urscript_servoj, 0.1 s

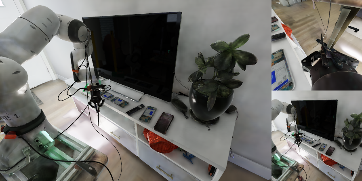R joints 1 59 17 -105 -39 107 7, 362 48 15, -57 -53 -63, -66 75 -3, 10. Camera -95 -589 631, 72 44 -54, 48 -87 -8
servoj([0.0106, 1.0292, 0.3017, -1.8369, -0.6773, 1.8758, 0.1249])
rq_move(225)

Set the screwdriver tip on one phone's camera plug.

servoj([-0.0615, 1.0247, 0.3148, -1.7682, -0.5240, 1.8184, 0.1480])
rq_move(254)
